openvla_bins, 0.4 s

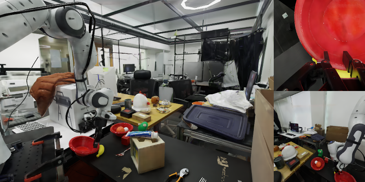R -251 325 800, -21 97 -12, -36 3 93, 30. Camera 519, -2 -98 -19

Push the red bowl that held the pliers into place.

123 124 127 128 128 128 89
